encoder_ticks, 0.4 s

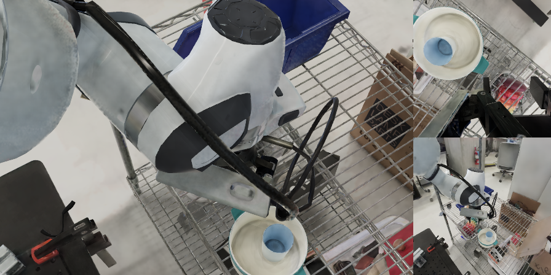R joints -4 25 11 -122 -8 143 -29, 563 74 144, -4 0 -100, -67 75 3, 54. Camera 388 -187 825, 25 43 -87, 87 -49 0
2002,2331,2175,664,1960,3679,1713,54

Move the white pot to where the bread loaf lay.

1932,2327,2173,595,1926,3767,1545,46
